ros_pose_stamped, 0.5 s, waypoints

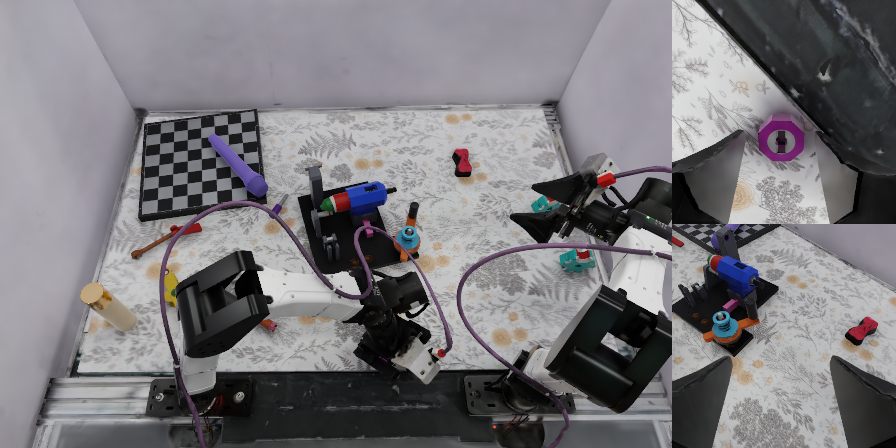R 300 -319 235, 63 77 -9, 77 -63 -1, 80. L 77 -64 24, -33 -37 -87, -74 68 0, 59. Camera -181 24 963, 51 2 -86, 0 -100 -2
right_pose: {position: {x: 0.3004, y: -0.3190, z: 0.2345}, orientation: {x: -0.667, y: -0.315, z: -0.609, w: 0.291}}
right_gripper: {position: 0.0798}
left_pose: {position: {x: 0.0769, y: -0.0645, z: 0.0238}, orientation: {x: 0.388, y: -0.885, z: 0.104, w: 0.235}}
left_gripper: {position: 0.0591}

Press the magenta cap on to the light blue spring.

right_gripper: {position: 0.0804}
left_pose: {position: {x: 0.0760, y: -0.0643, z: 0.0270}, orientation: {x: 0.389, y: -0.885, z: 0.105, w: 0.235}}
left_gripper: {position: 0.0225}
